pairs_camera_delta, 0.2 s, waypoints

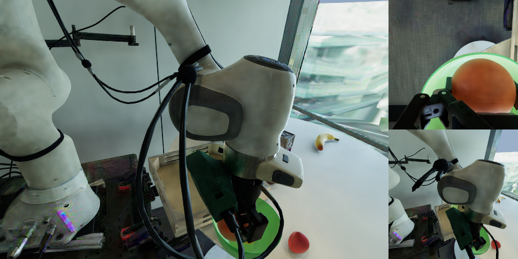R 87 210 423, -4 88 47, -35 -46 82, 69. Camera 466, 2 -88 -48

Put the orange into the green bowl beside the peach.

position x=+4 y=+12 z=+7 rotation rx=+0.5 ry=-0.1 rz=-1.5 grip=-40
